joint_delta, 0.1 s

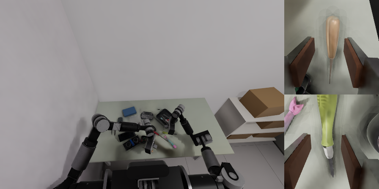R joints 156 -80 -121 -87 50 137 -30, 454 -264 59, 0 0 -100, 97 -24 0, 29. L joints -33 117 34 -77 39 -54 -144, 306 -70 57, -3 -7 -100, -92 40 0, 30. Camera -40 27 1152, 67 -4 -74, -5 -100 0

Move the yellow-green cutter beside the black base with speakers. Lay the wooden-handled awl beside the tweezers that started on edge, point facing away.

R493501496501496492497499 L514500497501519501489501
